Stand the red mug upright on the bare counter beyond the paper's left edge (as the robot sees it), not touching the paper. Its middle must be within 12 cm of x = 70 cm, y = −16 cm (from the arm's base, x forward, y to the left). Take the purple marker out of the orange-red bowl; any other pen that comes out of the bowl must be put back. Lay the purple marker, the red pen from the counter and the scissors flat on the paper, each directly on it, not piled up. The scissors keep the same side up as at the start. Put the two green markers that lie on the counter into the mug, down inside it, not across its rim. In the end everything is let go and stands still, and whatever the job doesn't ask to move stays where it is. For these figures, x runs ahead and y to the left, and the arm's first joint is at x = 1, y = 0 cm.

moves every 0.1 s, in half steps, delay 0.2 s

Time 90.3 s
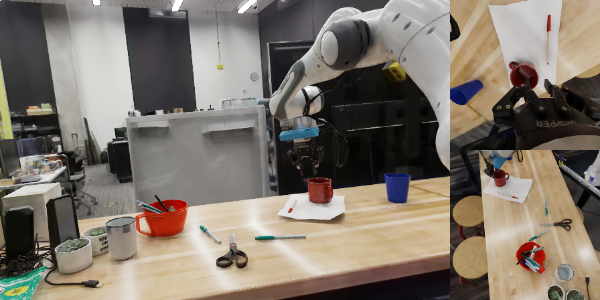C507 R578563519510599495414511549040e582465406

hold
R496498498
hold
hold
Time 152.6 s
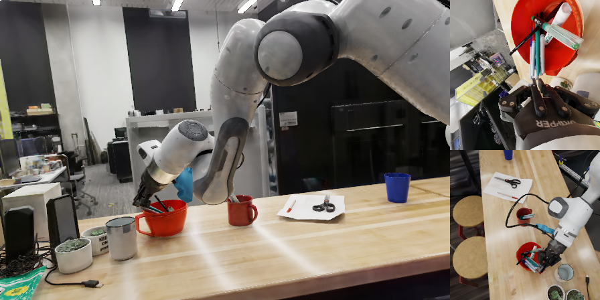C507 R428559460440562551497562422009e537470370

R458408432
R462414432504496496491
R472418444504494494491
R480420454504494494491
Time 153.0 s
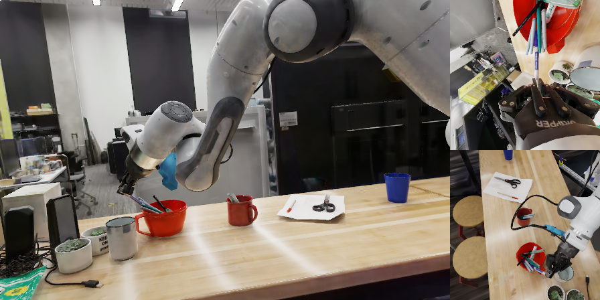C507 R420546452440561551495561421009e541464368

R516426478504486480491
R552430498504480468491
R608462520504476462491
R652490530504472460491
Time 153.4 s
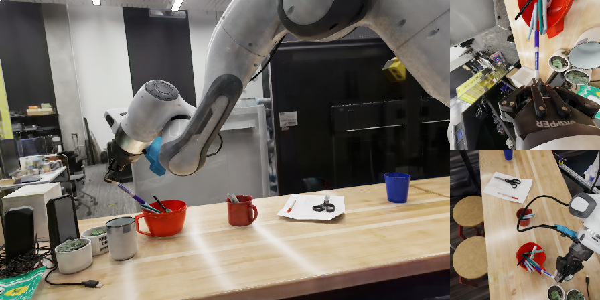C507 R417538447441563550499561421009e546459368

R682524527504470458492
R694548517504468454491
R696550511502468454491
R696546507502468454491
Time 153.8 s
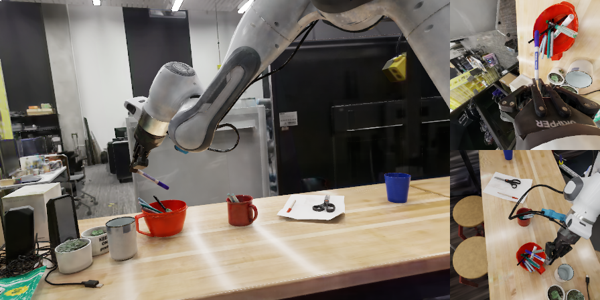C507 R436536457449573546517561423009e560451376

R696536509502468456491
R696532511504470456491
R696528513504470456491
R694526513504470456491
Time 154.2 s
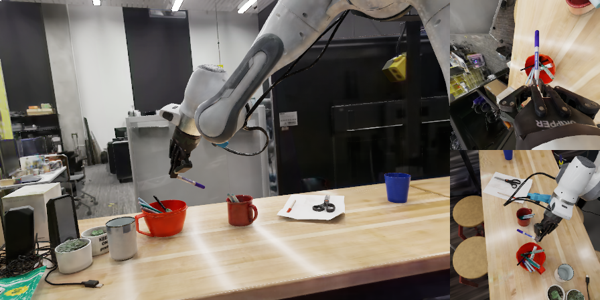C507 R463543464460582540539555426009e572446378

R692526515504470456491
R688524517504470456492
R686528517504470456491
R684530519502470458492
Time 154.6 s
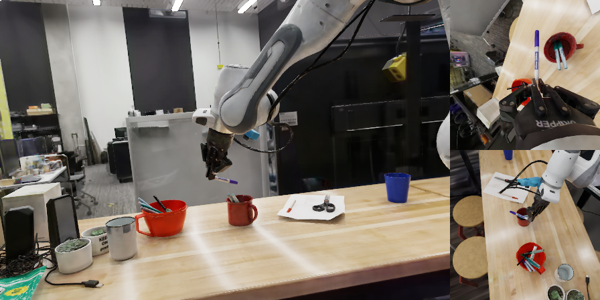C507 R490548471474589537558545432009e581441375

R684538523502470458492
R682544525502470456491
R678554527504470456492
R672562527504470456491
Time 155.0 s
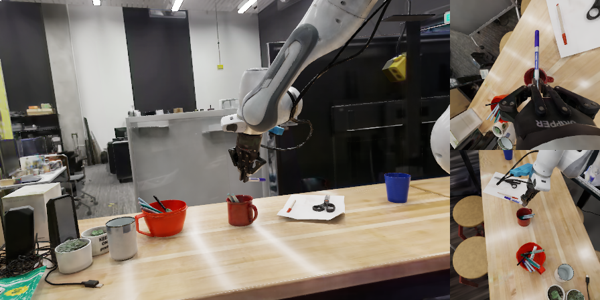C507 R520555478490593534575529441009e586440374

R664574526502470458492
R658586528502472460492
R634596526500472464491
R610604524500474468492
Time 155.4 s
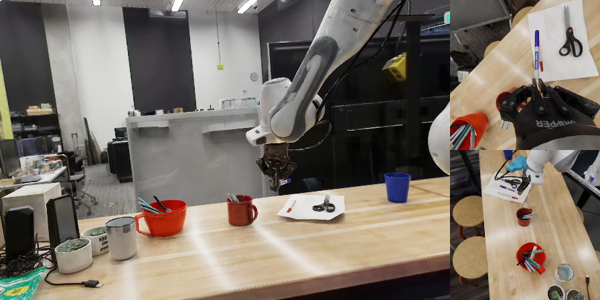C507 R547564484507593536586512451009e589441377

R560600514500480480492
R520592510502486492492
R492570508504492500492
R482552508504494502491
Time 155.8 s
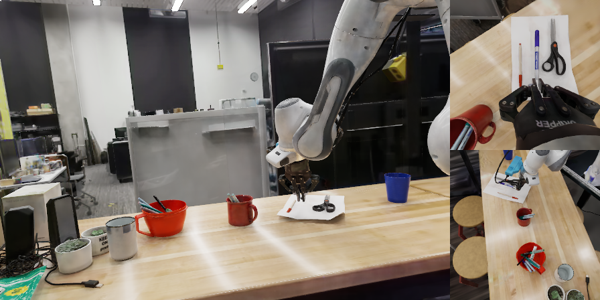C507 R563579486518592535591498458009e590445385

R480530508504494502492
R482514508504494504492
R484504506504496504492
R486500504504496504492
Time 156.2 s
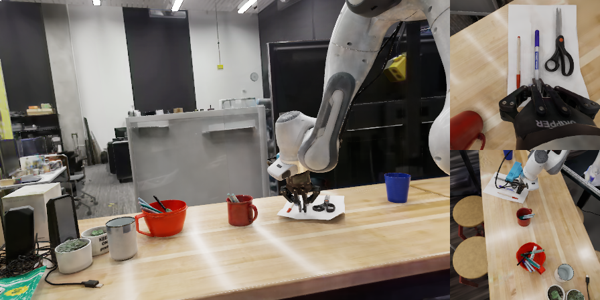C507 R562585486518592535591498459009e589448390

R488500502504496504492
R488502502504496504492
R490502500
R494504498
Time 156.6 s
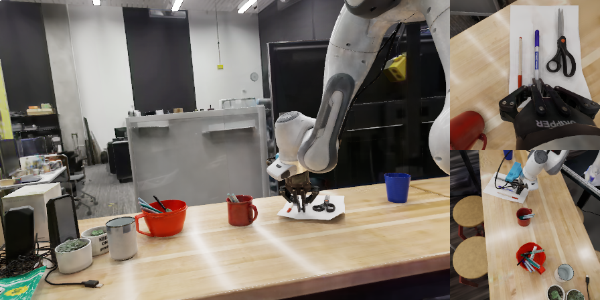C507 R562585487517592536592499460009e588448390

R498502496
R500502496
hold
R502500496
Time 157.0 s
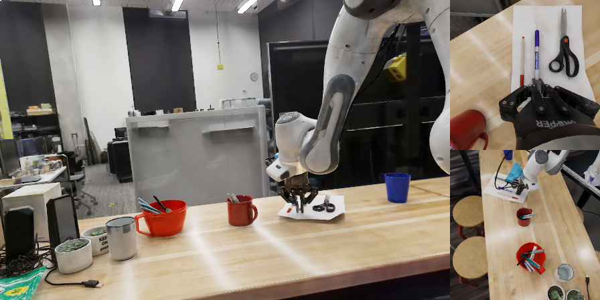C507 R561586487516592537592500461009e588448390

R502500496
R500500496
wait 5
R500496500500500500520
R500496500500500500520
R500478498500500500519
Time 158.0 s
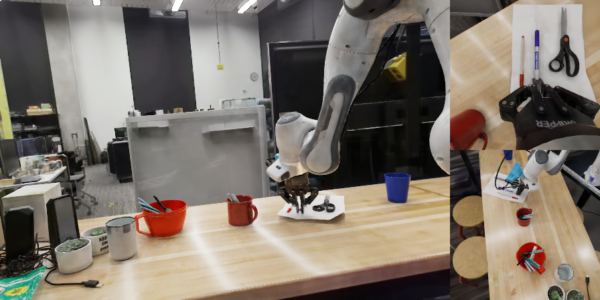C507 R561586487515592537592500461009e588448390

R500460498500500500510
R500428494
R500402486
R504390480
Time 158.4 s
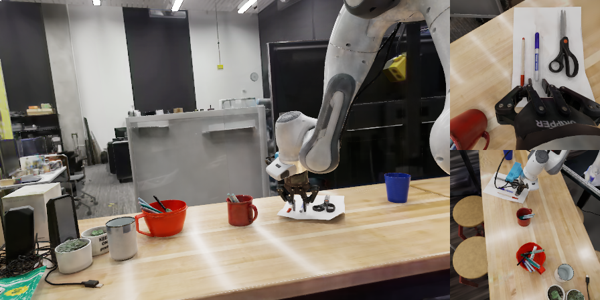C507 R560583488514591538592502460028e588447388

R508386474496498494500
R512408472494498494500
R514432472494498494500
R514464476494498494500
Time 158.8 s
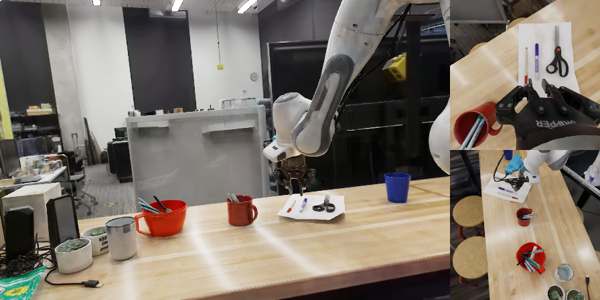C507 R558567487514591539592503460028e590442380

R514486480492498496500
R514498484492498496500
R512502488492498496500
R512502490494498496500
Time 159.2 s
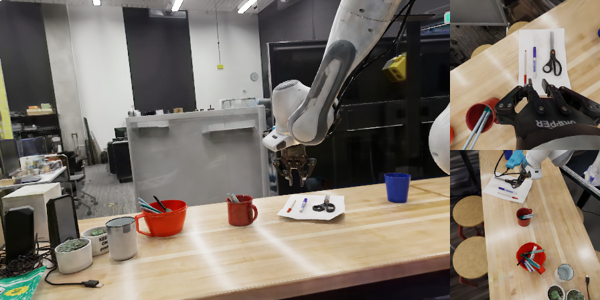C507 R558562486514591540592503460028e591439375

R510500490494498496500
R508498492494498496500
R504496494
R502496498
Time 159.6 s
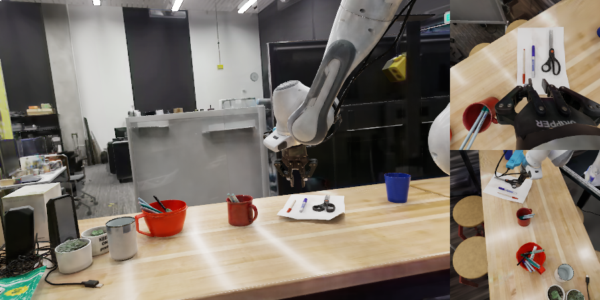C507 R560563484515591538592501460028e591439374

hold
hold
hold
hold
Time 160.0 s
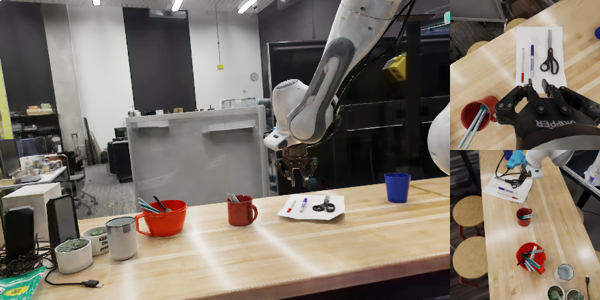C507 R560562484516592537592500461028e591439374

hold
hold
hold
hold
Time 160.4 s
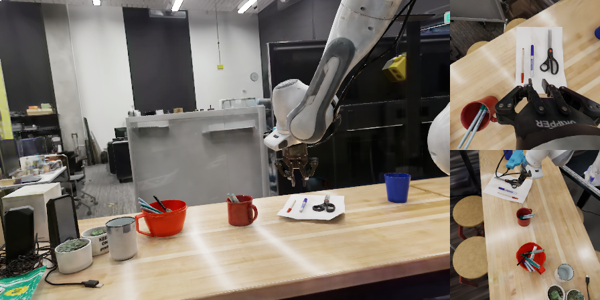C507 R560562484516592537592500461028e591439374

hold
hold
hold
hold
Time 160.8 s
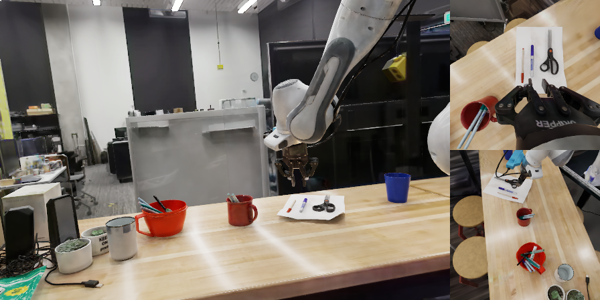C507 R560562484516592537592500461028e591439374

hold
hold
hold
hold
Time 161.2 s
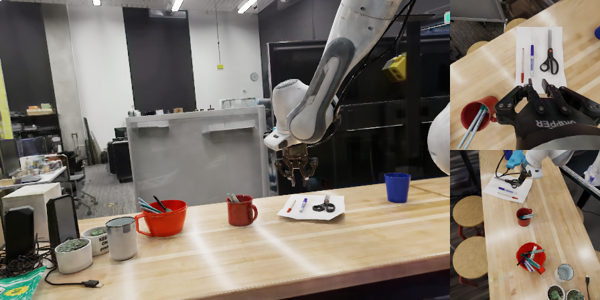C507 R560562484516592537592500461028e591439374

done
